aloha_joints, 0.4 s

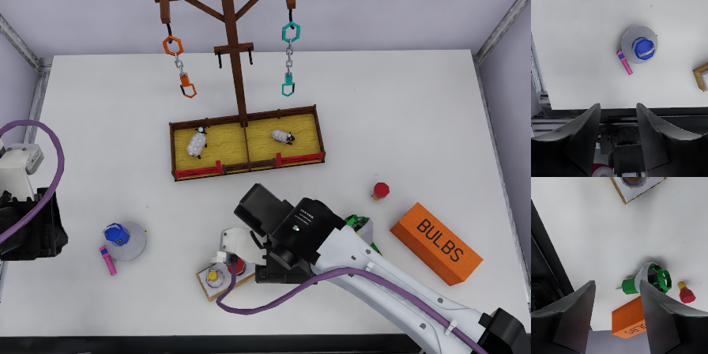R joints 49 97 84 -71 -2 -39, 208 -86 146, 4 11 -99, 100 -3 4, 50. L joints 5 68 79 -72 3 4, 229 326 247, 48 0 -88, 1 -100 1, 41. Camera 68 -35 899, 37 2 -93, 0 -100 -2
[0.086, 1.179, 1.377, -1.260, 0.051, 0.075, 0.48, 0.858, 1.690, 1.460, -1.236, -0.039, -0.673, 0.58]

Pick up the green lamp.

[0.086, 1.179, 1.377, -1.260, 0.051, 0.075, 0.48, 0.506, 1.287, 1.000, -0.956, -0.056, -0.432, 0.64]
